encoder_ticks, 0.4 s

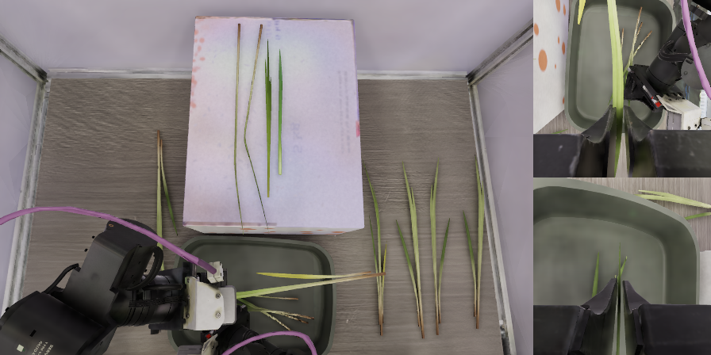R joints 68 94 47 13 1 -36, 182 91 84, 32 76 -56, 87 0 49, 5. L joints -28 91 105 -82 41 48, 230 78 289, -6 -71 -70, -99 -4 13, 5. Camera 298 -5 851, 21 -2 -98, -1 -100 2
2818,3117,2580,2195,2062,1634,5,1728,3086,3246,1114,2512,2597,5

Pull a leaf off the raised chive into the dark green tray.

2820,3117,2582,2191,2068,1629,52,1728,3086,3246,1114,2512,2597,3
